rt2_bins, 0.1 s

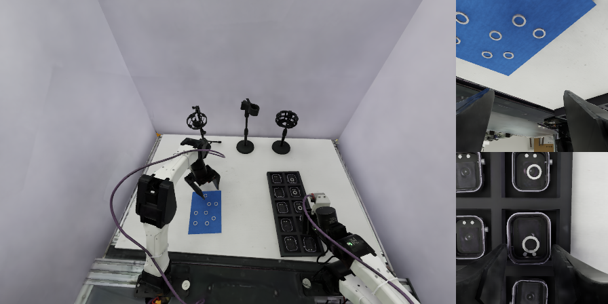R 203 -269 64, 71 1 -71, 0 -100 0, 43. L 331 145 107, -13 -9 -99, 63 -78 -1, 70. Camera -77 43 832, 66 2 -75, 0 -100 -3

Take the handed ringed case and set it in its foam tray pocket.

0 127 128 127 128 129 128 255 128 128 128 128 128 128 52
